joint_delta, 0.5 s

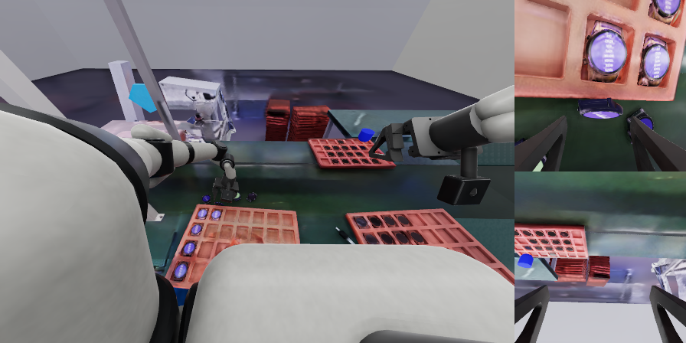R joints 59 92 127 -127 33 -67 -99, 321 -243 403, 57 0 -82, -4 100 -2, 89. L joints -59 25 -77 -54 -32 -56 -80, 435 222 41, -33 37 -87, -5 91 41, 57. Torso joints 618. Base. Camera 65 60 598, 70 0 -71, 0 -100 1

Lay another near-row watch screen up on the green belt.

R500500500500500500500501 L498492485513485500523501 B500500500
